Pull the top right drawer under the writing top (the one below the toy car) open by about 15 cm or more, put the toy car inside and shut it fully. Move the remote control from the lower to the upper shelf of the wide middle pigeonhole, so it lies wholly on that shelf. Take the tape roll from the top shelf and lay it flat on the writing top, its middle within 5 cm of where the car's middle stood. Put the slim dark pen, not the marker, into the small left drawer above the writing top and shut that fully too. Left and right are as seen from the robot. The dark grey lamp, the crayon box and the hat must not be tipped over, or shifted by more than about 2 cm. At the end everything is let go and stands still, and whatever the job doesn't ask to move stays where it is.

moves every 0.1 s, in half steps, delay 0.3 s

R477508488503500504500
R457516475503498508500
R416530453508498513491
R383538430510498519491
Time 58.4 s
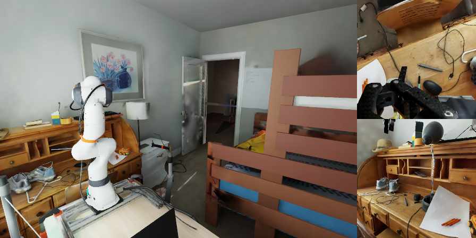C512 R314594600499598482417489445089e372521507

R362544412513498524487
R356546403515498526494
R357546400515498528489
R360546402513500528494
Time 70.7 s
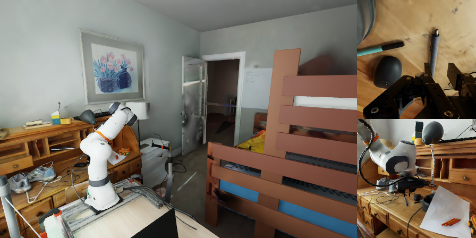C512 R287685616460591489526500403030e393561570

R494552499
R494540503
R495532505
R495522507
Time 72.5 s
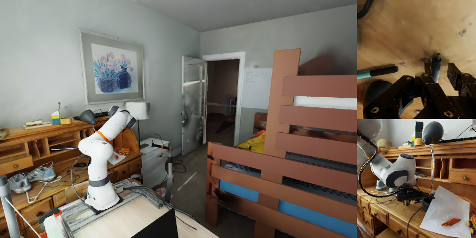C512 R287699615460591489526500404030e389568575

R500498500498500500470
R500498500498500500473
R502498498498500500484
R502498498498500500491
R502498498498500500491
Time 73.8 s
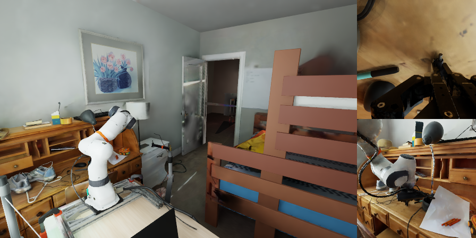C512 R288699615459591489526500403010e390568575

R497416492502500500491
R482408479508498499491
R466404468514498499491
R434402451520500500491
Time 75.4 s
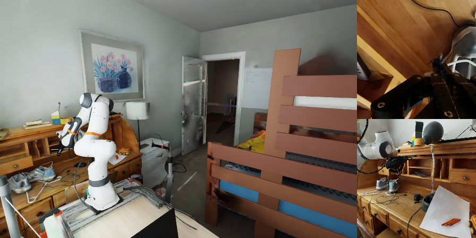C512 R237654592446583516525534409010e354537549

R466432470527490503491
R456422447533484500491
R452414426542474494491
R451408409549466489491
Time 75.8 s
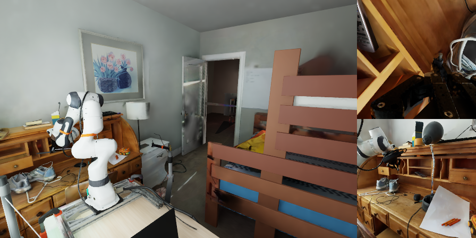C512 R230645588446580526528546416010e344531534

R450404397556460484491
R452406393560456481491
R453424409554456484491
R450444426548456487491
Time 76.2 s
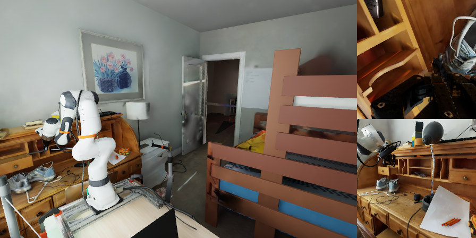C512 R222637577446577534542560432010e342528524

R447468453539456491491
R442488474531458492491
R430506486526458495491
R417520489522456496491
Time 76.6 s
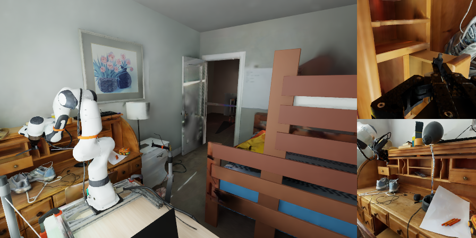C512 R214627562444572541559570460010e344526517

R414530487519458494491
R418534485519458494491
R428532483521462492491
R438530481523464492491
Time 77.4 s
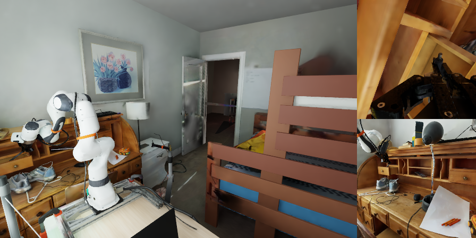C512 R199632560436567538572570497010e331532523

R457526488528470489491
R457524488526472489491
R468516490519478492491
R478508492513484495491
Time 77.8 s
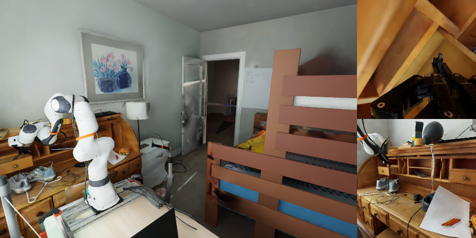C512 R192637558435566537575564518010e326536525

R487502494508490499491
R493500495506492499491
R495500493504494499491
R495500493504494499491
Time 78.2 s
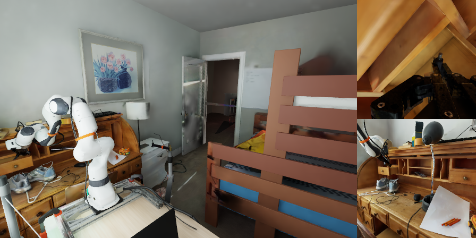C512 R189640558434566537575559528010e322539525

R495500495502494500491
R497502494
R499502496500498500515
R499502496498498500515
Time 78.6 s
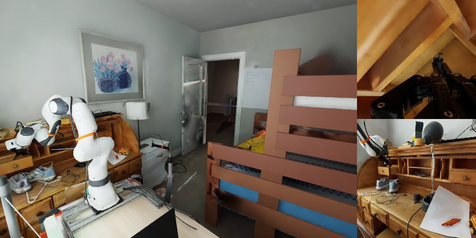C512 R188640558434565537575559530010e322539525

R501502496498498498515
R502502498498500500505
hold
hold
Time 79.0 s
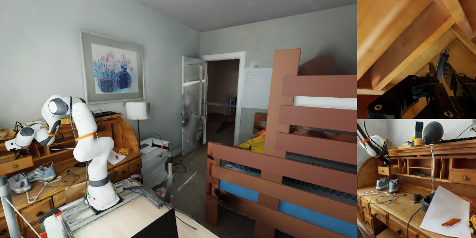C512 R188640557434565537575558533022e321539525

R500496500
hold
hold
hold
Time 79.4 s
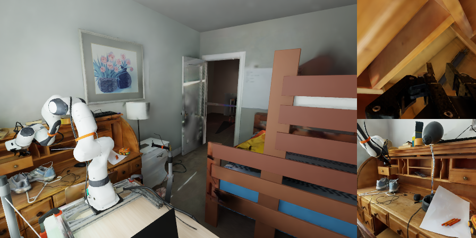C512 R188640557434565537575558533025e321539525

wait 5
R517482493491510504500
R534466486483520509500
R555450478474530513500
R576438470466538514500
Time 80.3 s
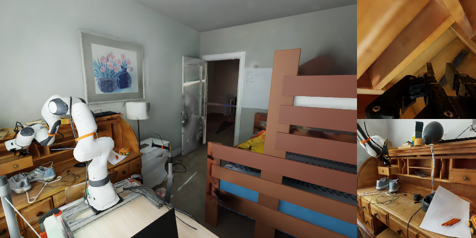C512 R188640557433565537575558532025e321539525

R587450466459546518495
R593466464455550521495
R597490466447558524491
R598506468442564525495
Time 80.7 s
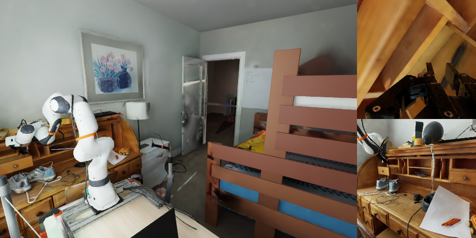C512 R191634555433565537573567513024e326535523

R594518470440566525491
R589524473438566528495
R567542479438566530494
R548556487438566530500
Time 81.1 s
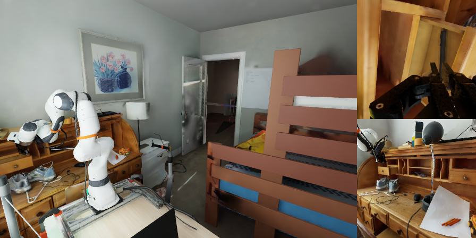C512 R202632549435567536561574473014e335530518

R529572493438566530500
R516584497439566532500
R500584502448556526500
R489578508455550523500
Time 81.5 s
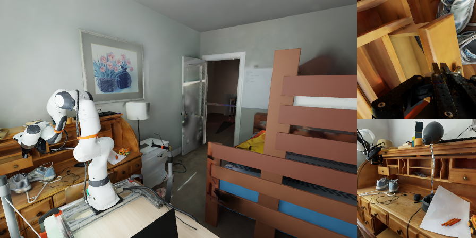C512 R211638546437569535533565432009e337528517

R470556516470534516500
R460540524484520511500
R449524532495510507500
R442518537
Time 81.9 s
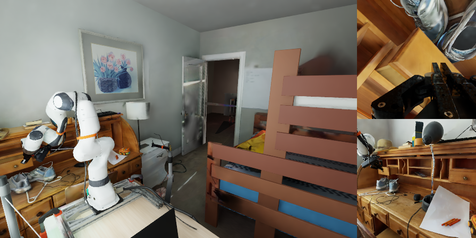C512 R213648545437570534505547412009e334530519

R420514551
R402514565
R397514570
R397514570
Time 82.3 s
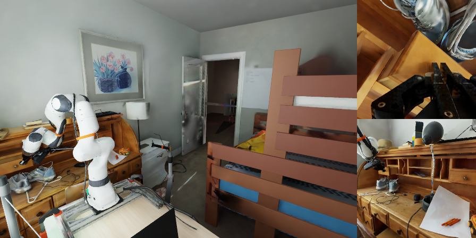C512 R207652549437570534495540408009e327535524

R417514556
R437514542
R453512531
R460510526
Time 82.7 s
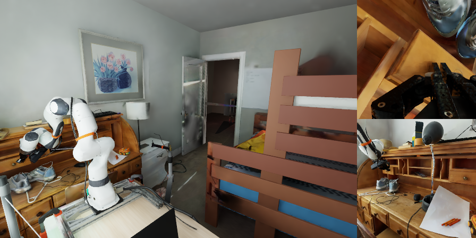C512 R195652557437569536493541409009e321541528

R462508525
R462508527
R469508522
R479508516
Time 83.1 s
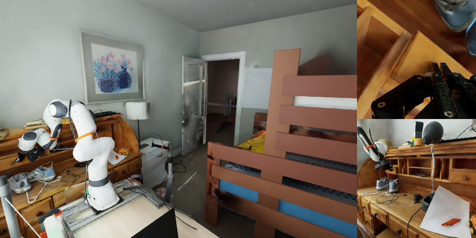C512 R188653562437569535493541409009e316546531

R486508511
R490506510
R490504512
R490504512
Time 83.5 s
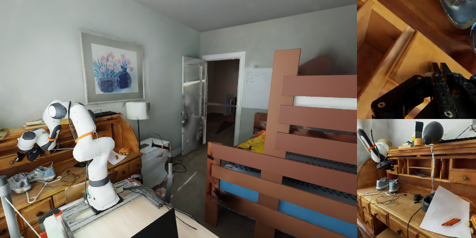C512 R185653563437569535494541409009e315548532

R490504512
R490502512
R490502512
R490502512
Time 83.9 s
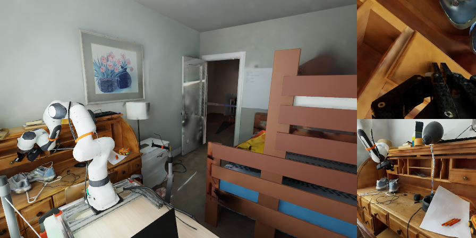C512 R185654563437570535494540409009e315548532

R513492504
R535482493
R570468485502500498500
R603456475500504498500
R633450492491524496500
R650448511483542495500
R658456542472566493500
R663466567465580488500
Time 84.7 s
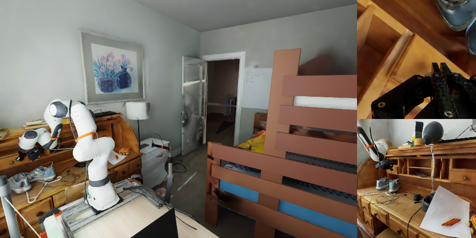C512 R190651562437570534493539408009e319544531

R663478578463584487500
R661488576461584487500
R661496570459582489500
R658500564458582494500
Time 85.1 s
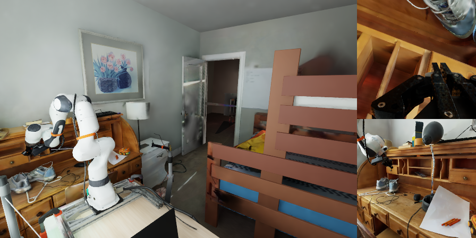C512 R207644569449576540463522410009e330534526

R658506562457582498500
R658510562456584502500
R660516560452586507500
R662518560451588511500
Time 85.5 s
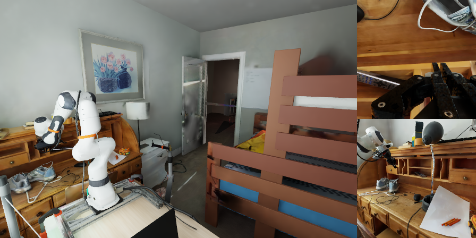C512 R225642584467586539426503433009e339529524

R661522558452586515500
R657522554454586517500
R653524549454584517500
R648524544453582519500
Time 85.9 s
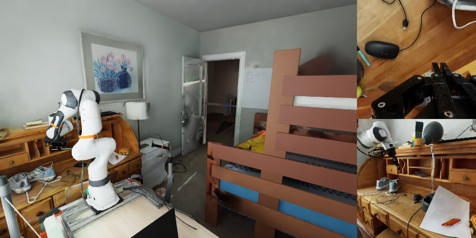C512 R245644597476592530404483476009e345527524

R643526539453582521500
R639526537453580521500
R638534531455578523504
R637538527458576524500
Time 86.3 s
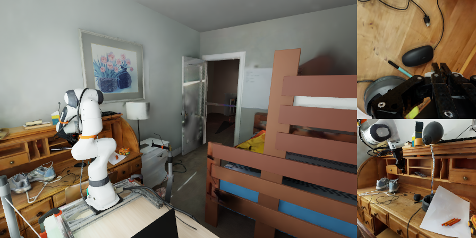C512 R264647609476595521406472521008e349526524

R639550523460574524509
R638560519462574525506
R637574515464572525512
R637584513466572525508
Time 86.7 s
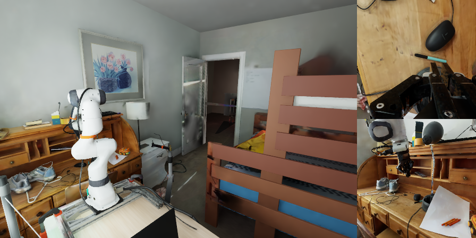C512 R288651621470594513435469570013e353526527

R638592511470570526515
R638598511472568525509
R640602511474568525517
R638602511476568527509
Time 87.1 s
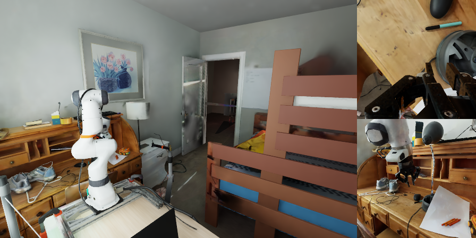C512 R311661627463592513474476594027e356527533

R635602516477568529517
R631602525479568528509
R618608535482562526515
R603616542484556521507
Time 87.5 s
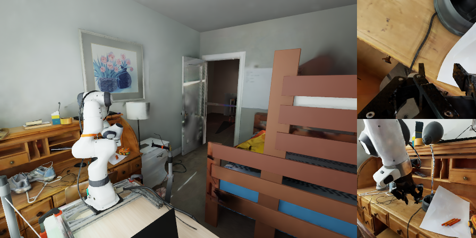C512 R335675631459589519516486598046e358532543

R570624548486542515509
R542628553490530510500
R509636561491516504500
R488642565494508499500
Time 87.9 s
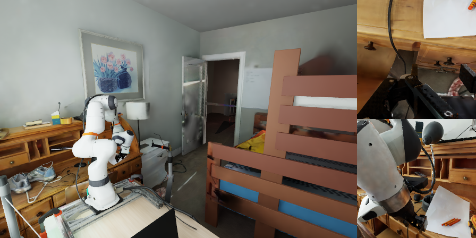C512 R355688634459587525546497589062e361538554

R474648568495502495500
R468652569494502491500
R467628555495500493500
R467604541497502494500
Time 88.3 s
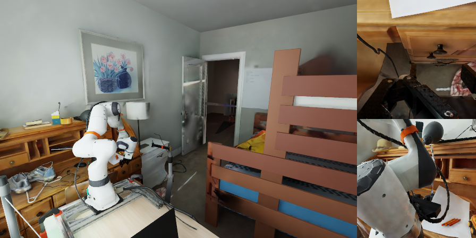C512 R362708643462589526557501582065e361554569

R471578528
R471562522
R478540514
R481526508
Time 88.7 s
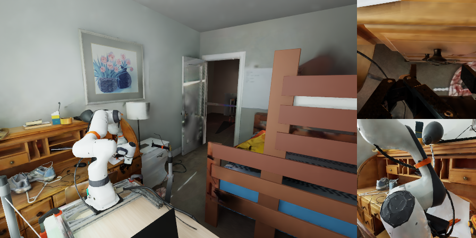C512 R359724650466591524556500583065e357569578

R484514501
R485508497
R485506495
R484506493
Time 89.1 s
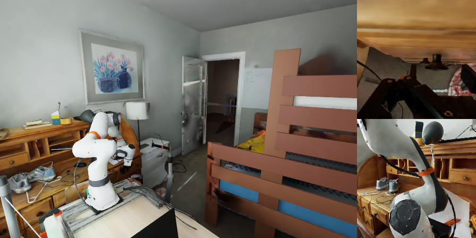C512 R358731653467591524556499583065e356576580

R486506492
R491504494
R497502496
hold
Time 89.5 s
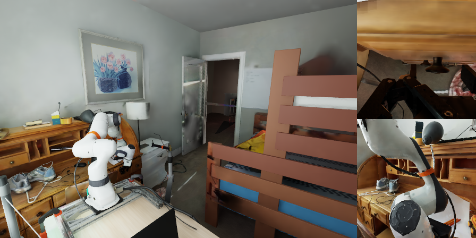C512 R357731653466591524557499582065e356577581

hold
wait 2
R502498500500500500460
R500498500500500500460
R500498500500500500460
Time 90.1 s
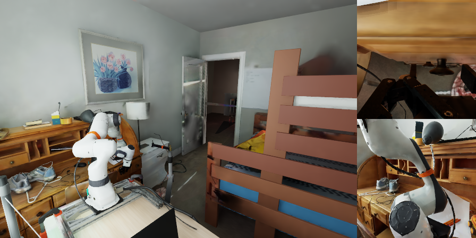C512 R356732653466591524557500582065e356577581

R498498500500498500460
R498498500500498500460
R497498496498498502467
R497498496498498502467
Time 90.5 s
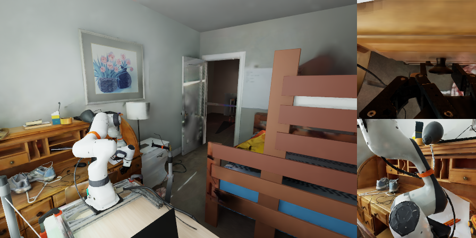C512 R356732653466591524558500582038e356577581

R497498496498498502467
R497498496
R497498496
R497498496
R497498496
R517498483
R537498469
R569498446
R602498424
R627498407
